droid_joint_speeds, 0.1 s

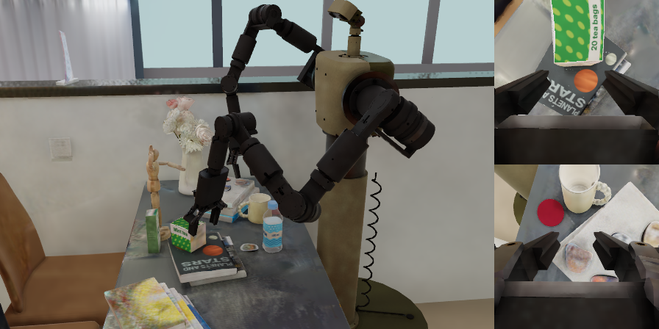R joints 31 104 -74 -92 30 -32 65, 320 -209 126, -14 35 -93, 95 33 -2, 50. L joints -128 -87 136 -101 -31 109 -11, 489 213 125, 19 -18 -97, -71 -71 0, 76. Camera 492 1494 791, -10 -93 -34, -99 10 0

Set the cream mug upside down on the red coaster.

[-0.10, 0.03, 0.40, 0.20, -0.71, -0.24, 0.18, 0.36, 0.00, 0.00, 0.00, 0.00, 0.00, 0.00, 0.00, 0.01]
